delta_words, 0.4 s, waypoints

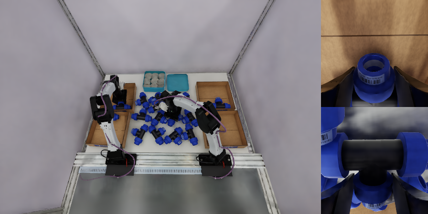R 78 936 446, 2 100 1, 34 -1 94, 55. L -353 954 587, 1 99 17, 100 -1 1, 55. Camera 981, -4 87 49, 100 5 0

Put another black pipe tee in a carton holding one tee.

R right 11 up 21 near 8 tipnear 1 tipright 1 close 41 L right 0 tipaway 0 open 13
